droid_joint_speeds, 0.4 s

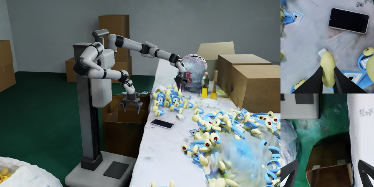R joints -53 73 -75 -142 -6 58 -57, 293 -169 135, -3 2 -100, 100 2 -3, 89. L joints -66 31 -55 -74 9 25 -74, 557 95 221, 0 -37 -93, -100 2 0, 13. Camera 881 -1586 820, -33 88 -34, 94 35 0

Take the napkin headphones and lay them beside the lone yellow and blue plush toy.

[0.00, 0.00, 0.00, 0.00, 0.00, 0.00, 0.00, 0.01, 0.00, 0.00, -0.01, 0.01, 0.01, -0.01, 0.01, 0.93]
